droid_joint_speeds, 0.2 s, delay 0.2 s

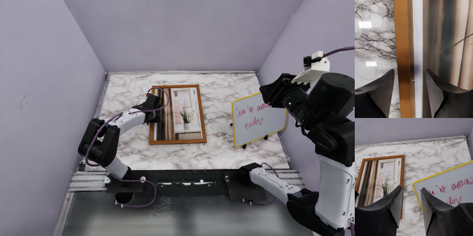R joints 16 56 101 -60 12 13, 226 -265 456, 96 8 -26, 3 -98 -17, 31. L joints -25 94 54 -20 -14 -23, 338 184 47, 55 3 -84, 3 -100 -1, 49. Camera -112 42 853, 49 -1 -87, -1 -100 0

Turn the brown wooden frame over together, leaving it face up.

[0.00, 0.00, 0.00, 0.00, 0.00, 0.00, 0.63, 0.00, 0.04, -0.07, 0.12, 0.00, 0.00, 0.42]
